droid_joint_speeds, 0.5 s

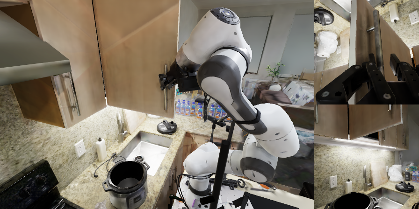R joints -26 -62 24 -92 -2 73 34, 182 118 900, 56 -47 -69, 65 76 0, 27. Camera -11 709 1081, 34 -86 -39, -93 -37 0

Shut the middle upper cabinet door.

[0.00, 0.00, 0.00, -0.01, -0.01, 0.01, 0.00, 1.00]
